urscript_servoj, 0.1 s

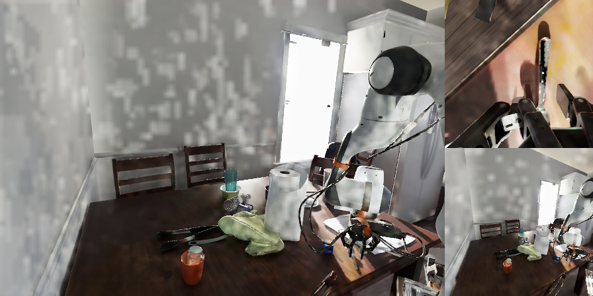R joints -30 19 -17 -154 37 170 -15, 220 -322 28, 0 0 -100, 92 39 0, 34. Camera 174 570 572, 61 -77 -20, -78 -62 3
servoj([-0.5270, 0.3239, -0.2964, -2.6863, 0.6472, 2.9724, -0.2599])
rq_move(157)

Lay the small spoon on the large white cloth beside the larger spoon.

servoj([-0.5678, 0.3696, -0.2513, -2.6547, 0.6873, 2.9875, -0.2871])
rq_move(156)
